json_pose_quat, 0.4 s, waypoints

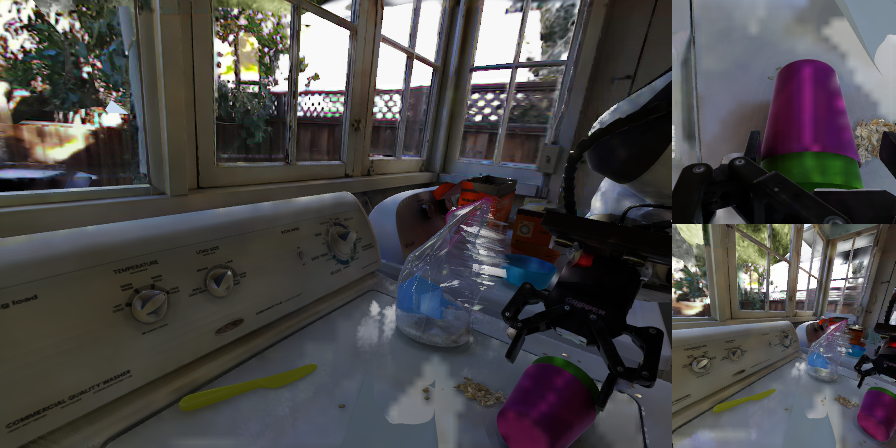R 451 283 57, -6 69 -72, 100 8 0, 88. Camera 347 679 313, 78 -57 -26, -57 -82 7
{"arm": {"position": [0.451, 0.283, 0.057], "rotation": [0.275, -0.630, -0.682, -0.252], "gripper": 0.088}}

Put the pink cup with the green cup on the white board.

{"arm": {"position": [0.443, 0.289, 0.028], "rotation": [0.259, -0.642, -0.678, -0.248]}}
